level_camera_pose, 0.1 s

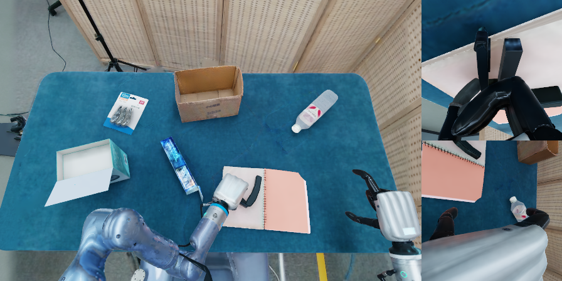R 364 603 104, -38 74 55, 0 -60 80, 105, tips 10 68 137, 5 159 139, -8 82 87, -26 81 81, -40 82 67. L 95 801 118, 43 87 -25, 50 0 87, 25, tips 14 100 106, 33 121 133, 33 87 88, 41 86 64, 54 82 51. Camera 821, 0 93 38, 100 0 0
R591651276462574555500440580105t500500500i500500500m500500500r500500500l500500500 L524700279543587475550500587025t500500500i500500500m500500500r500500500l500500500

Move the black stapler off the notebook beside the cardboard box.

L524697280543587475550501587000
